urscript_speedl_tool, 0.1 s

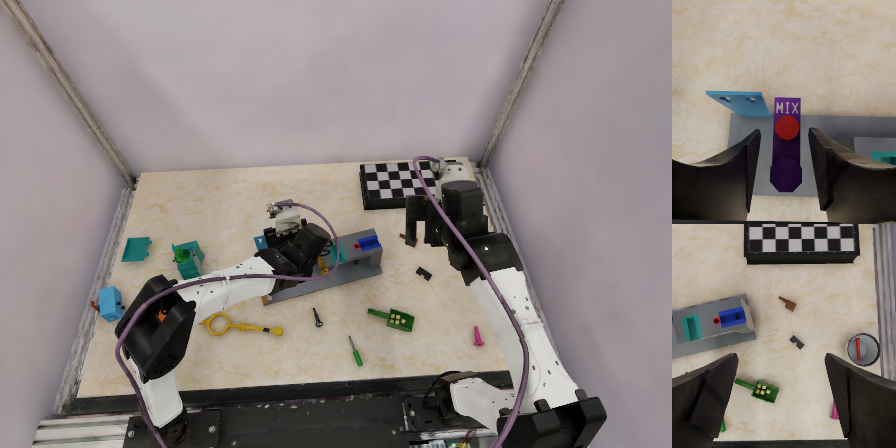R 203 691 468, -4 60 80, 100 0 5, 90. L -124 847 520, -27 48 84, 95 -1 31, 52. Camera 983, 0 83 56, 100 0 0

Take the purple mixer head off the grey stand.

speedl(in_tool([0.000, 0.000, 0.000, 0.00, 0.00, 0.00]), a=5) # right
rq_move(0) # right
speedl(in_tool([0.000, 0.001, 0.005, -0.01, 0.01, 0.03]), a=5) # left
rq_move(108) # left
